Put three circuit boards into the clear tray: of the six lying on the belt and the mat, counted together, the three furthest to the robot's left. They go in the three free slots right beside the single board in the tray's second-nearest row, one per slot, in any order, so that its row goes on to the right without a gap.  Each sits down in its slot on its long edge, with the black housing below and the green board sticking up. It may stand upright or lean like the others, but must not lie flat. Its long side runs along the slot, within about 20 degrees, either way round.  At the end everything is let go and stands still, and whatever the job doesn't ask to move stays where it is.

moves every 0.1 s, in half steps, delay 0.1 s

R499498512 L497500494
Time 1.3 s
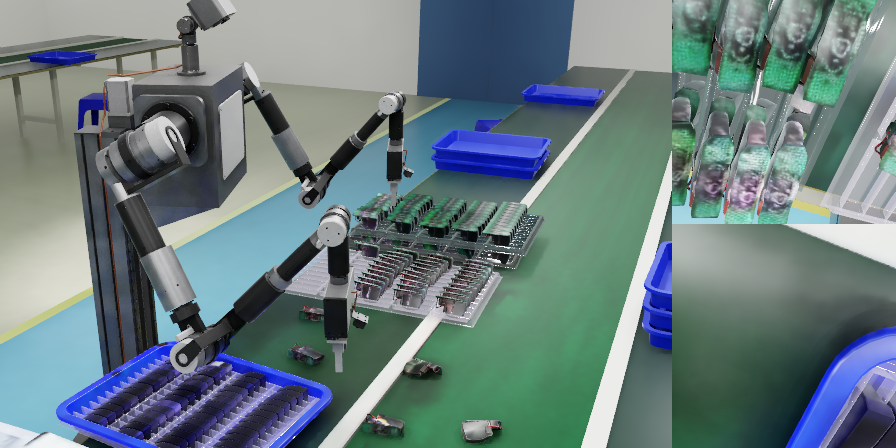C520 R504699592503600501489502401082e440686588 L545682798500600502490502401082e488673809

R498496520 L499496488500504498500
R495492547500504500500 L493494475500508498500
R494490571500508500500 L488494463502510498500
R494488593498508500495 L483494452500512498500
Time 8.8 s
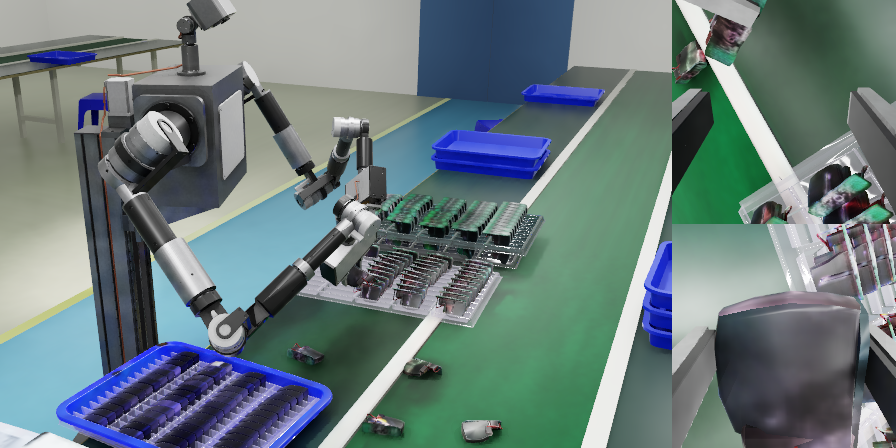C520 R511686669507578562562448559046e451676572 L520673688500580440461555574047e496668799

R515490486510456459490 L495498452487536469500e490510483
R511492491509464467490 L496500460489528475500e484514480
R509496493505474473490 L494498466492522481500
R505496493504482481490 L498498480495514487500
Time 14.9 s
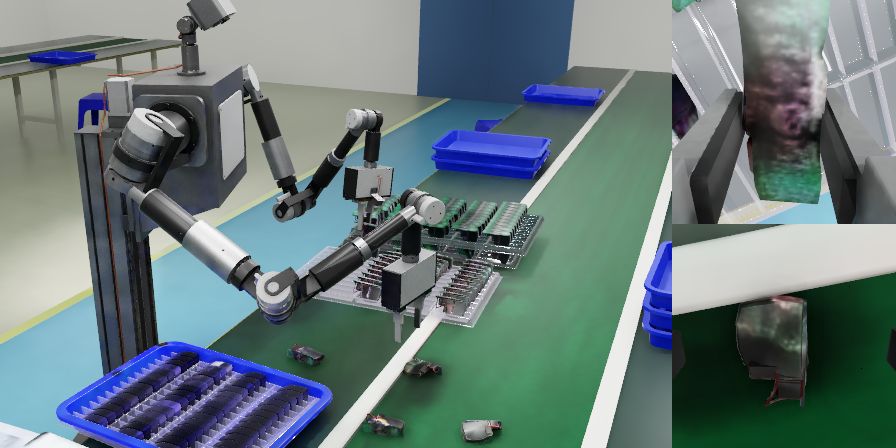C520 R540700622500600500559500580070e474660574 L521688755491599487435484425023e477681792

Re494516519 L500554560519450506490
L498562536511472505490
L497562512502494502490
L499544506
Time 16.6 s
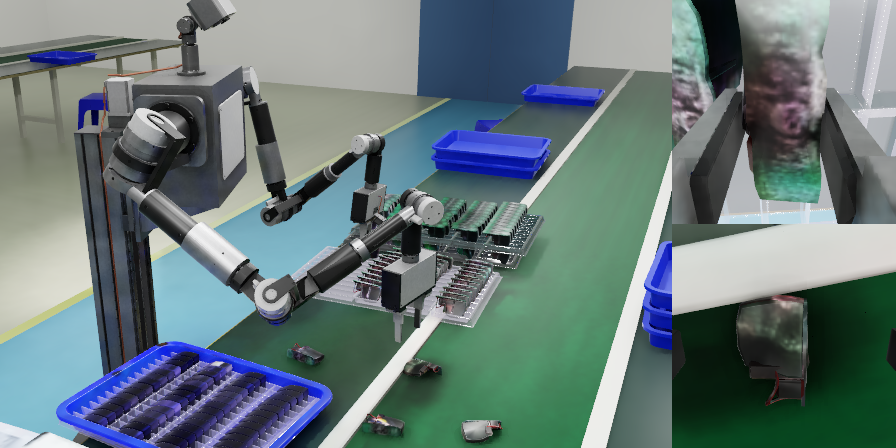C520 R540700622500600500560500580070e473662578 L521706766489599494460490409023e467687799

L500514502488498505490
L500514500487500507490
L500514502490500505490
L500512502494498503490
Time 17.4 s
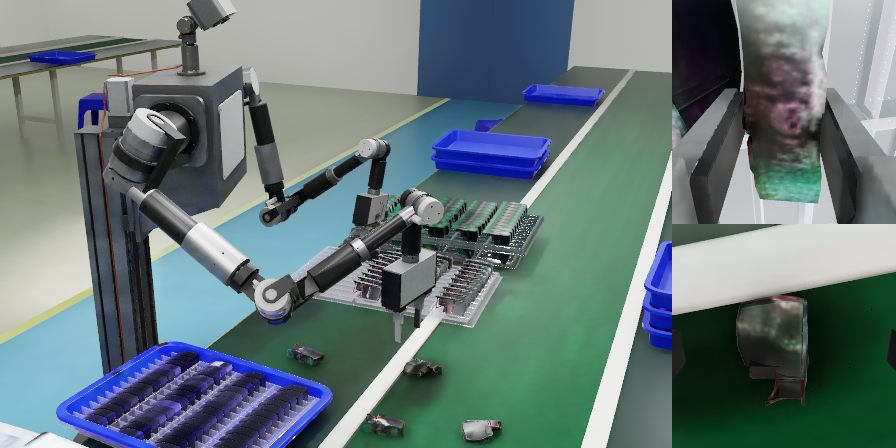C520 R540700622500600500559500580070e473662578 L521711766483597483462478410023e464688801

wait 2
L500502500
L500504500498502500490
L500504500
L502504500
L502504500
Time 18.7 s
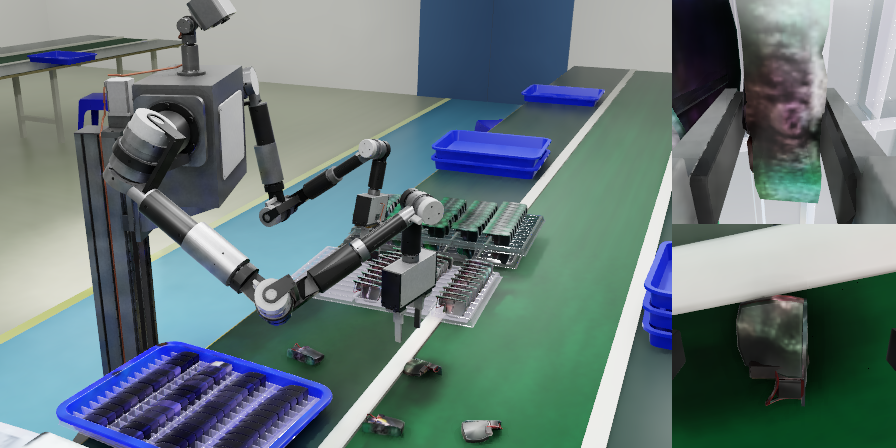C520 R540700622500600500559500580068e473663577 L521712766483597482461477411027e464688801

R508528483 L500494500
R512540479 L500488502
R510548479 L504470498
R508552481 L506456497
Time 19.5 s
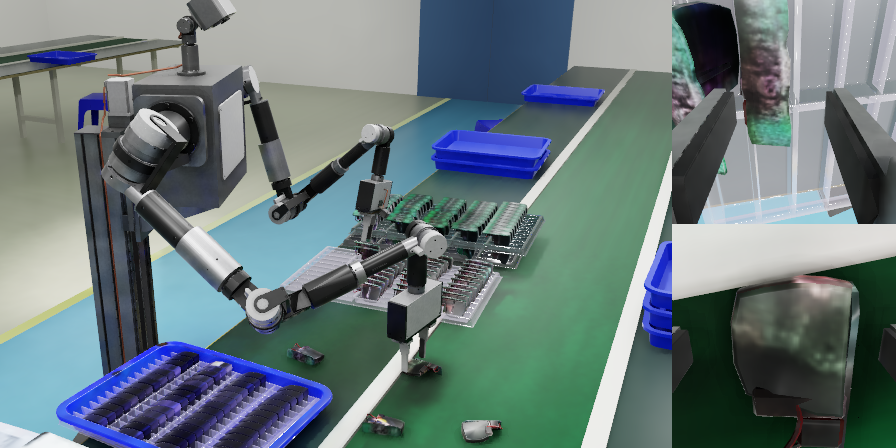C520 R543716616500600500560500580065e468667577 L524700765483597483461477411031e472684797

R500518500 L517468490
R500510500 L512480495
R500504500 L504492498
hold
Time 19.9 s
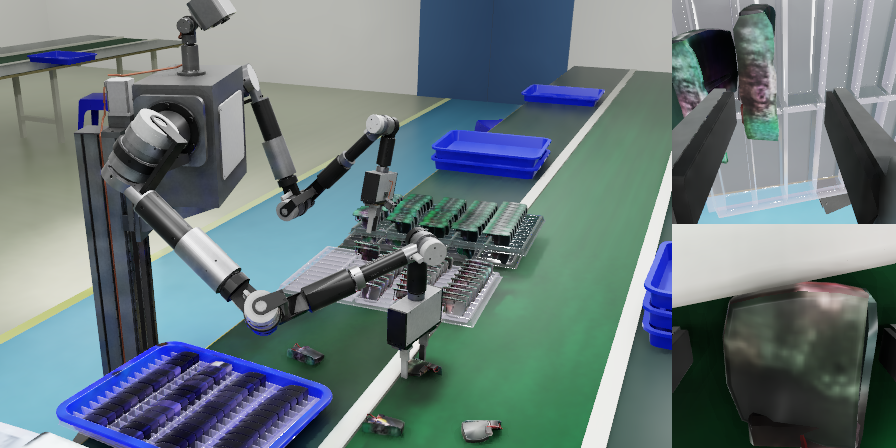C520 R543719616500600501560499580065e467668578 L527694764483597483461477411031e477681794

hold
hold
R500500500500500500469
R500500500500500500469
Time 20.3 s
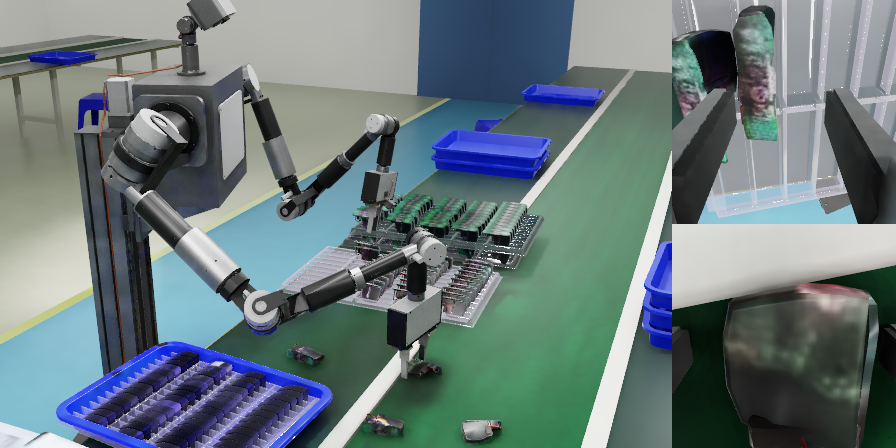C520 R543719616500600501560499580055e467668578 L527694764483597483461477411031e477681794

R500502500500500500488
R500500500500500500489
R500500500500500500489
R500490500 L499496490498508498500
R500480500 L500494480494516497500
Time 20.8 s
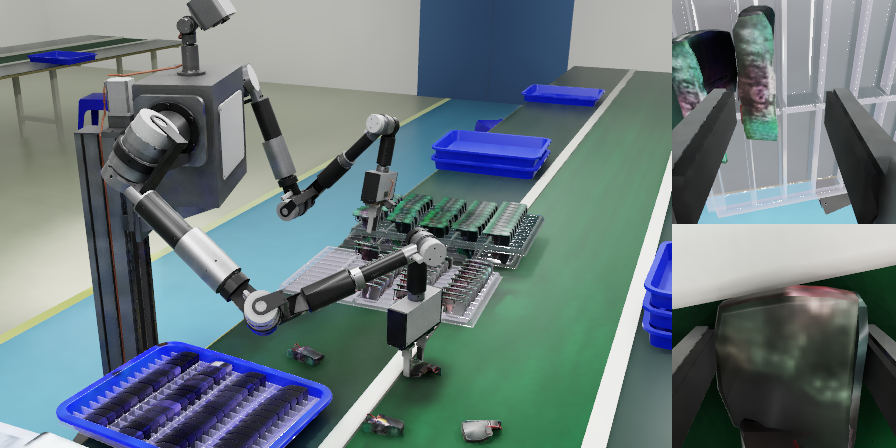C520 R543719616500600501560499580046e467668578 L527694764483597483461477411031e477681794

R500458502 L498488460487534491500
R496440504502498500490 L496482442480550486500
R492428521512494499490 L492476426476562480505
R482426536518490498490 L491474416473568477505e514494519
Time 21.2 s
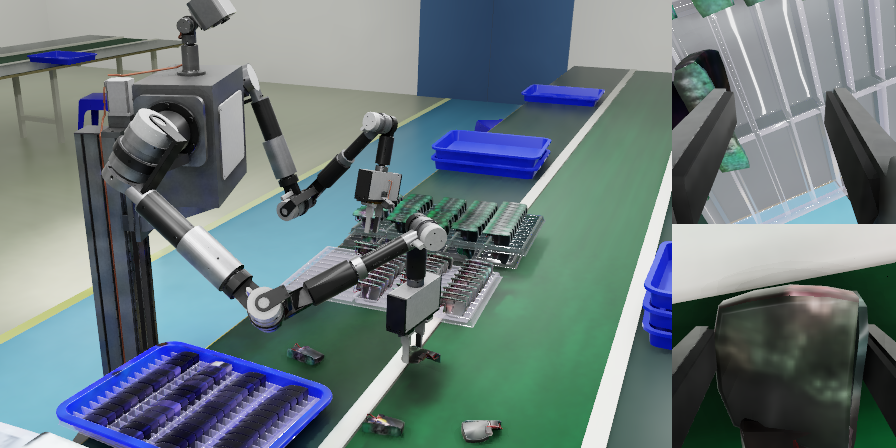C520 R542710618500600502558498581046e469666577 L526691753484596476434471431032e478680794

R472440553523484493490 L493474414475570473500e518492522
R465454566529480493490 L493476418477570470500
R457468571533478492490 L491476416476568468500
R458472573535478490490 L491478416476568466500
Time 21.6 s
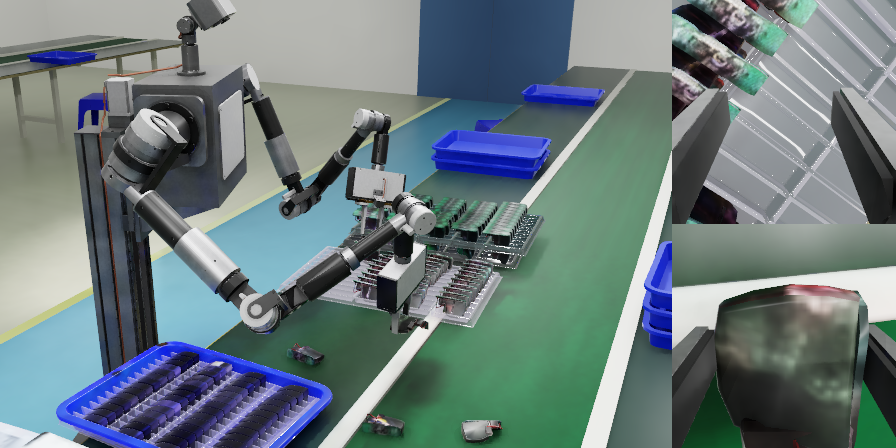C520 R536697630502598522547480586046e466668577 L525685734488592464404480480035e482678797

R456476573533478488490 L491478416478568464506
R456474573533480488490 L493478416478566462506
R454474575533480486490e452540523 L491480414480566460500
R456474575533480484490e448540526 L491482414481564458500
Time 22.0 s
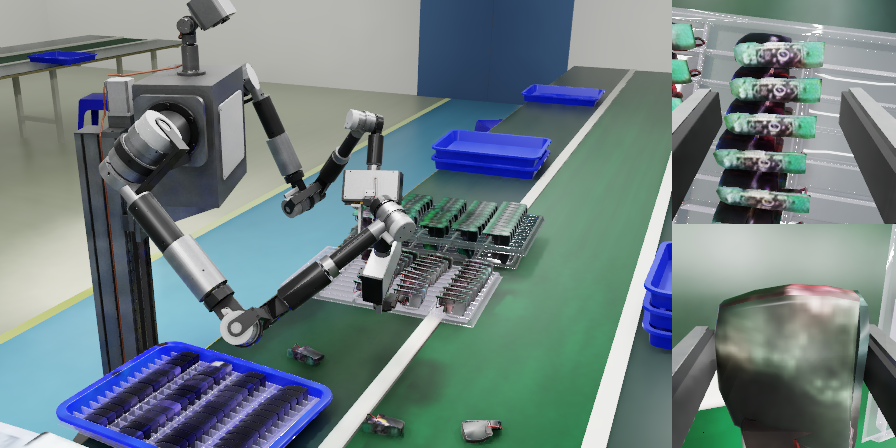C520 R527691646505589546530455584046e458675579 L523680715493587452406510532041e485676798

R457476571531482487490 L491482414481562456500
R461478565529484487490 L491482416481562456500
R467484552523488487490 L491484416483560454500
R474488541519492490490 L493484416483558452500
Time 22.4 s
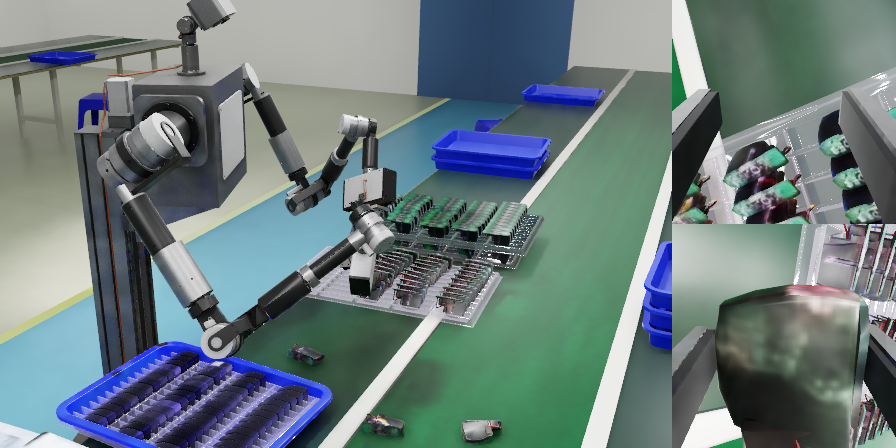C520 R518686660507575565514435574046e448682583 L521676697496581441440545566041e489674797

R483490526512494495490 L492486422485554451500
R490494515506496497490 L492488428485548455500
R497498508 L492492441490538463500
L495492454493530471500
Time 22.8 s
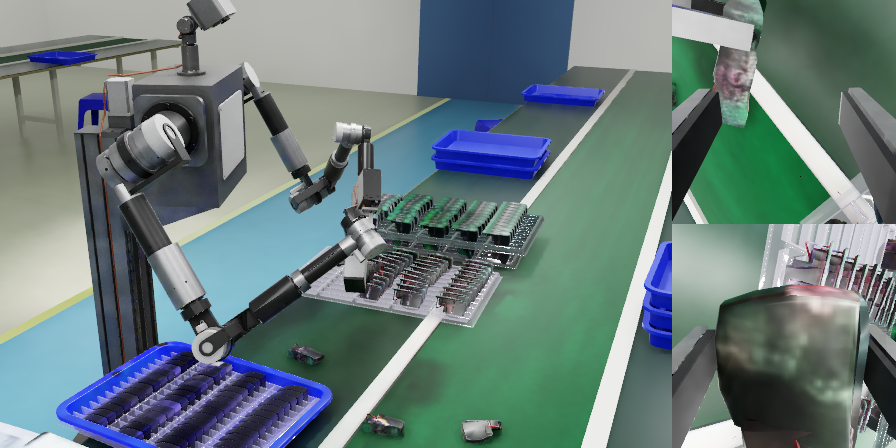C520 R515684665507570571508429569046e444684585 L520673680499574433488566574041e492671796

L497496470494520481500
L500498482497510488500e488508485
L497500492499504494500e488510485
L498498496
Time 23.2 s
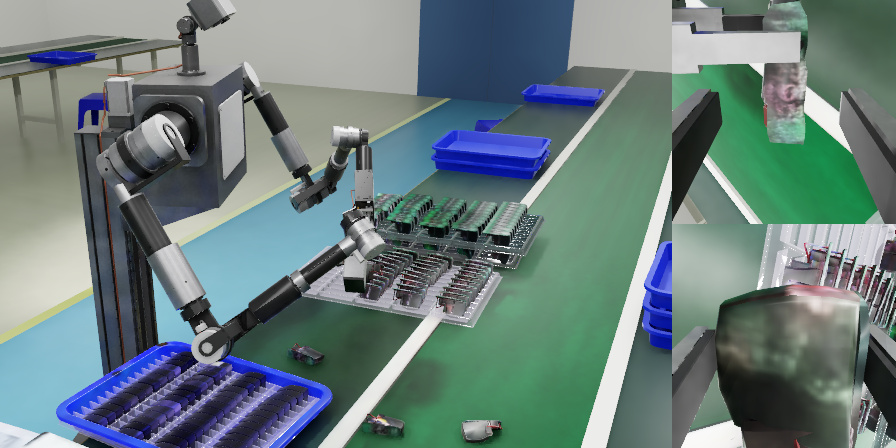C520 R515684665507570571508428569046e444684585 L519672674500572430507570572041e493670794

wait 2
L502506498
L503510494
L508518485
L512524479
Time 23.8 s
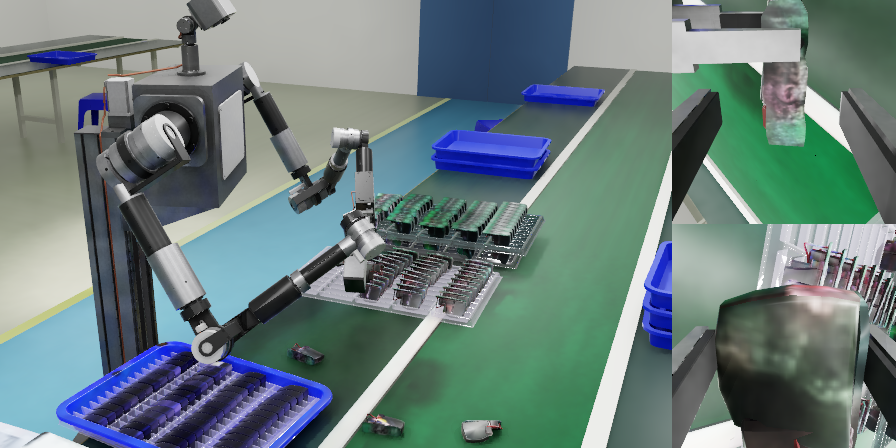C520 R515684665507570571508428569046e444684585 L520673673501572430506569572041e492671793

L510528477500502500500
L505528475e484510480
L502524478e484510478
L498520478
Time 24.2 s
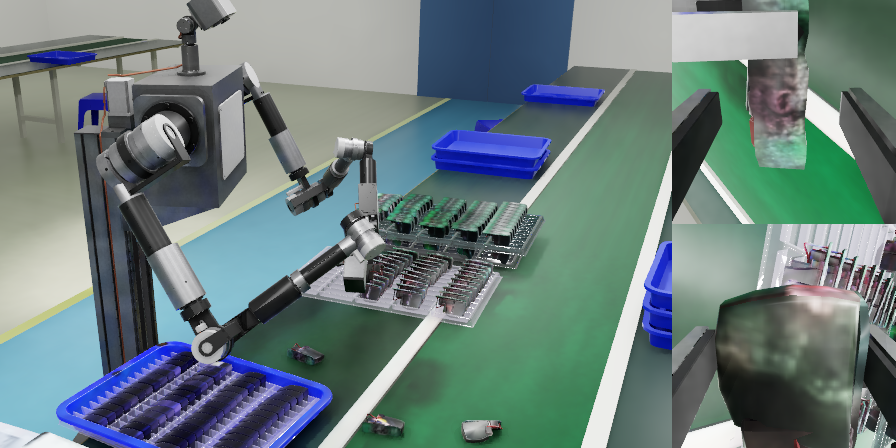C520 R515684665507570571508428569046e444684585 L522679668500572430507569572041e491672790

L501514488
L499508492
L500504496500500500471
L500500498500500500471
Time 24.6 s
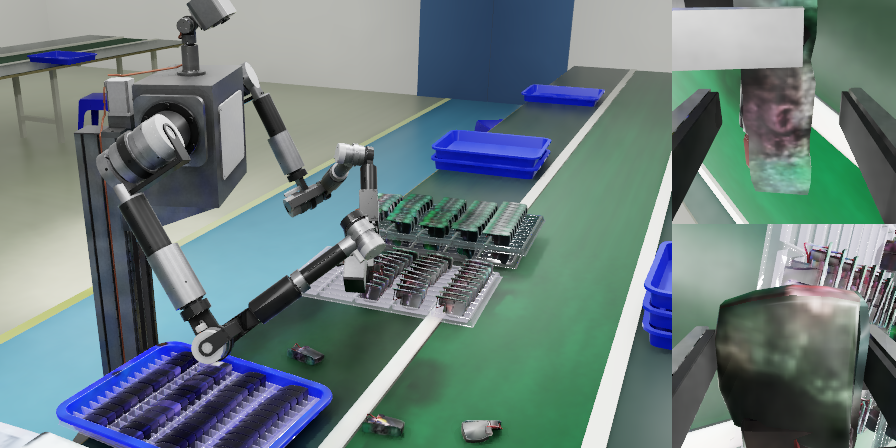C520 R515684665507570571508428569046e444684585 L522681666500572430507570571032e489672788

L502498500500500500490
L500500500500500500491
L500500500500500500491
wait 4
R500500500500500500525
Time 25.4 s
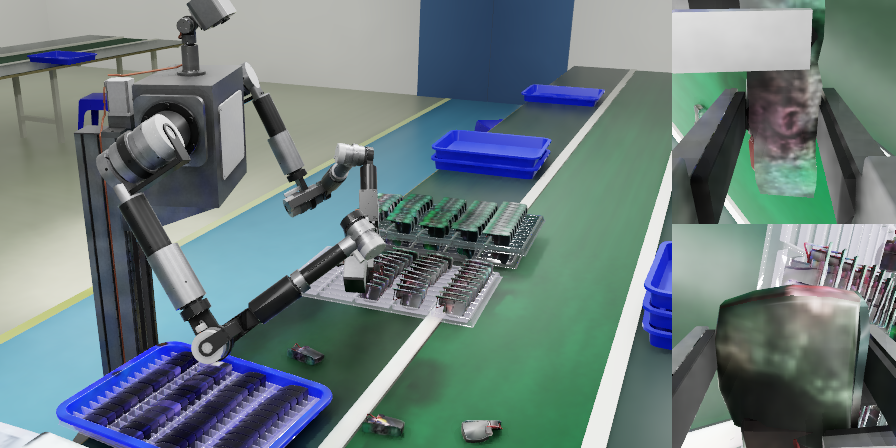C520 R515684665507570571508428569046e444684585 L522681666500571430507570571023e489672788

R500500500500500500525
R500500500500500500508
hold
hold
